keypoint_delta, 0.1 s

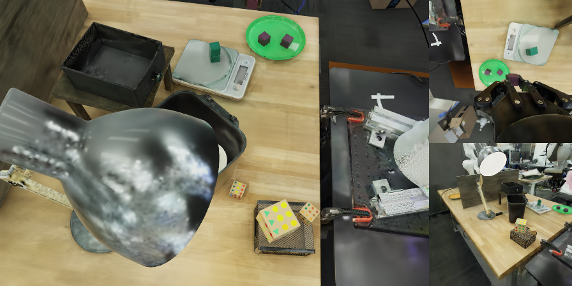R 101 519 644, 7 100 -2, -98 7 16, 27. Camera 691, 1 90 45, 100 -2 0

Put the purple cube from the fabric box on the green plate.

R527521525469503509521499499
